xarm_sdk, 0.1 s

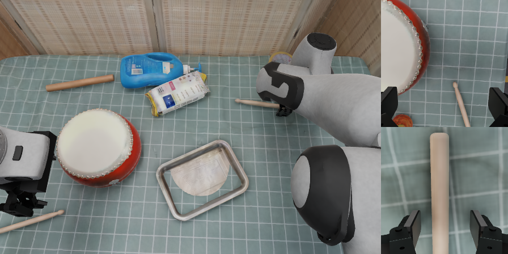R 659 -357 25, -1 0 -100, -99 15 1, 47. L 332 248 319, 2 -3 -100, -100 0 -2, 85. Camera 214 -44 869, 40 0 -92, 1 -100 0
right.set_servo_cartesian([659.1, -357.4, 24.5, 179.2, -0.2, -98.4])
right.set_gripper_position(467)
left.set_servo_cartesian([331.7, 247.6, 318.9, -179.1, -1.6, -90.0])
left.set_gripper_position(849)

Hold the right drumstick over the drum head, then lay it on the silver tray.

right.set_servo_cartesian([663.8, -358.2, 24.3, 179.8, -0.1, -98.3])
right.set_gripper_position(470)
